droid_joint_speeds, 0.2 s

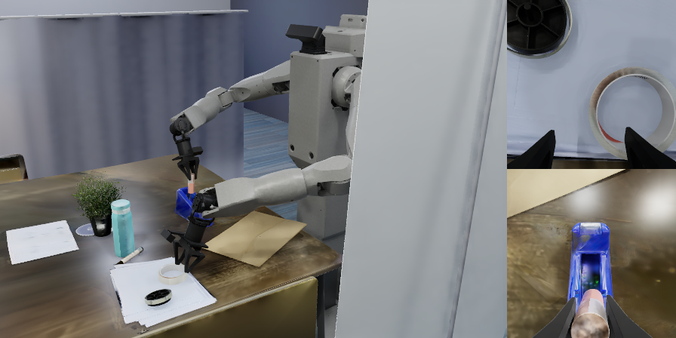R joints -43 -62 55 105 -12 -29 69, 522 -217 180, 0 46 -89, 100 3 1, 25. L joints 57 33 -69 -65 102 44 -42, 782 199 68, 43 0 -90, -1 -100 -1, 57. Torso joints -312. Base. Head 0 58. Camera 1378 1459 895, -53 -77 -34, -82 57 0

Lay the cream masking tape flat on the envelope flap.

[0.00, 0.00, 0.00, 0.00, 0.00, 0.00, 0.00, 0.89, 0.00, 0.01, 0.00, 0.00, 0.02, -0.01, 0.01, 0.37, 0.000, 0.000, 0.000, 0.00, 0.00, 0.00]
